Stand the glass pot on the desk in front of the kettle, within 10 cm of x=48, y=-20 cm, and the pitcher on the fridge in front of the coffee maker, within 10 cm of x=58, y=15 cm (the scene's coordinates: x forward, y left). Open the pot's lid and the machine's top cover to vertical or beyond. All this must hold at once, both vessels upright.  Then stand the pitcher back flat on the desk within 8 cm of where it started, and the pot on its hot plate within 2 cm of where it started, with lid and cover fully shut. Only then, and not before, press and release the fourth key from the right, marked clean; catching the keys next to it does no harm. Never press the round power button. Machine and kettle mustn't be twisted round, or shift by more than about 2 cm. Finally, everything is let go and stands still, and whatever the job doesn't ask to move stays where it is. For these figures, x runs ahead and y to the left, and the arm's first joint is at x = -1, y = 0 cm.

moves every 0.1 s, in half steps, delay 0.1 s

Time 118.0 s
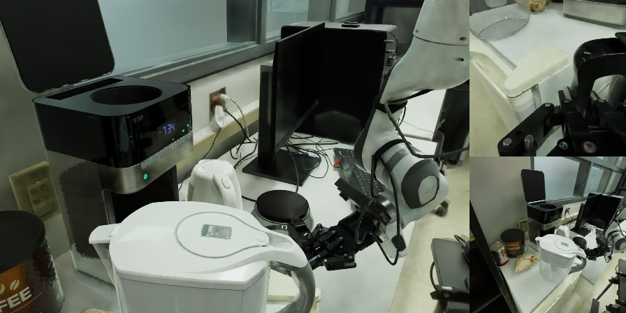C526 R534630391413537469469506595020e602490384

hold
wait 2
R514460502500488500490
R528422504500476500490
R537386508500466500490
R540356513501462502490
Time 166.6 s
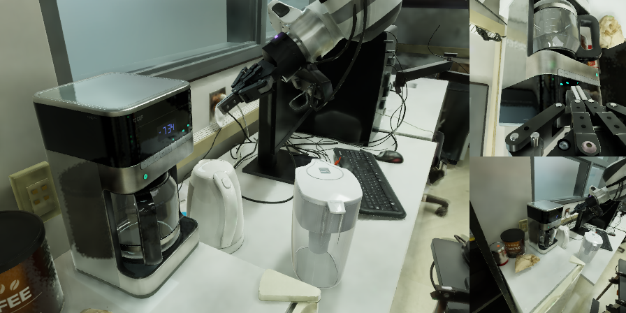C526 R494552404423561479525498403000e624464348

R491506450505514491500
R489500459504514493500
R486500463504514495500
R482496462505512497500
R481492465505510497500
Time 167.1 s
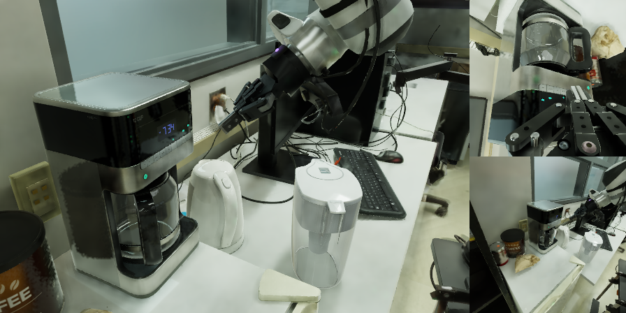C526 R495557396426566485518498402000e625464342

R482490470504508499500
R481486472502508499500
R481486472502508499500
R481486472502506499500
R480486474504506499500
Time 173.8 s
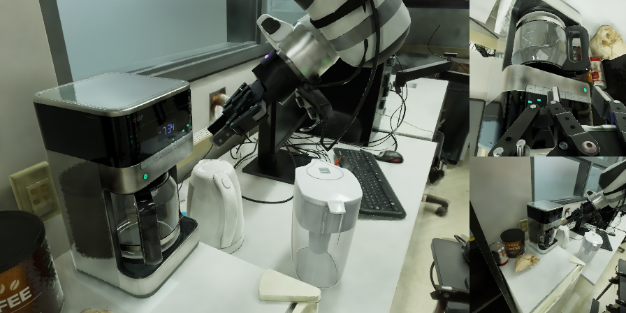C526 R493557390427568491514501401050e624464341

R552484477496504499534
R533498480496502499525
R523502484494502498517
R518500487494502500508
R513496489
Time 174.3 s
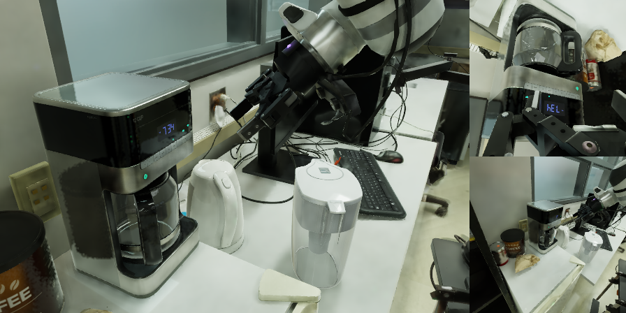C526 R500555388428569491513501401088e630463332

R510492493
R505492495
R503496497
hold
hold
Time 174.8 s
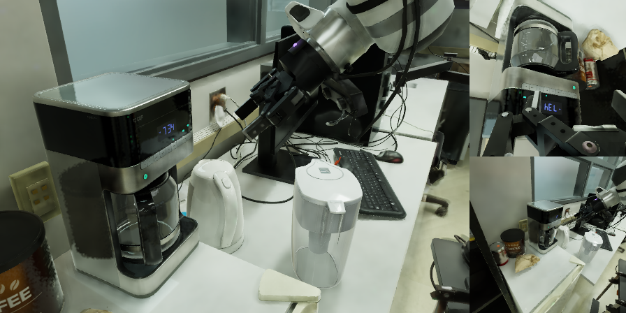C526 R501554387427568491512500401088e632462330

R496502501
R496502501
R496502501
R496502501
R496502501
R496502501
R496502501
R496502501
R496502501
R496502501
R496500501
R496500501
R496498501
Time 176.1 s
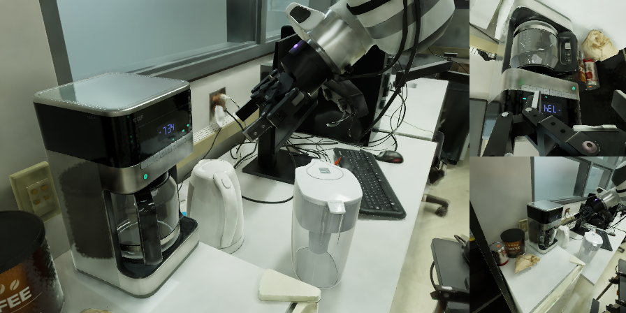C526 R502554387428568491512499401088e632462330

R496498501
hold
hold
hold
hold
hold
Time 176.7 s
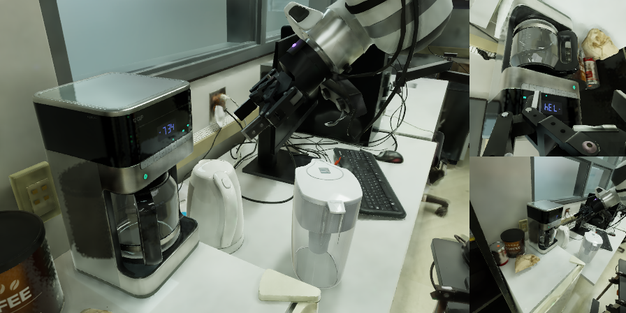C526 R501554387427568490512499401088e631462330

hold
hold
hold
hold
hold
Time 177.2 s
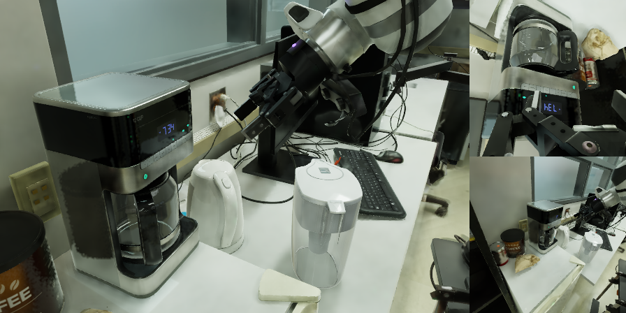C526 R501554387427568490512499401088e631462330

hold
hold
hold
hold
hold
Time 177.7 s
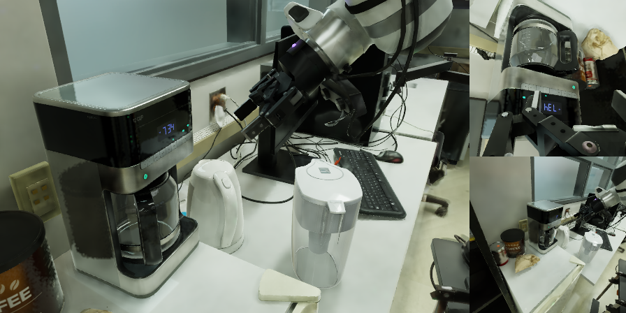C526 R501554387427568490512499401088e631462330

done
